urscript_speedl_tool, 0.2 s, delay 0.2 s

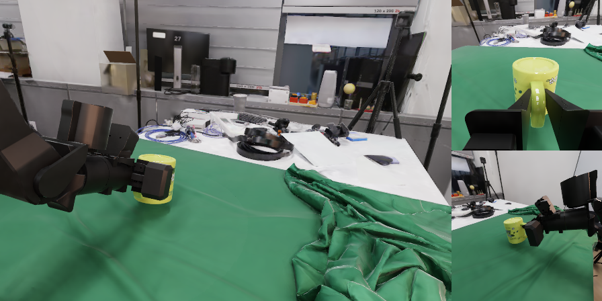R -162 237 488, 22 38 90, 97 3 -25, 14. Camera 352, 2 34 94, 100 -6 0

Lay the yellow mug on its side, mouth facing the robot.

speedl(in_tool([0.027, -0.003, -0.049, 0.01, -0.90, 0.12]), a=5)
rq_move(255)
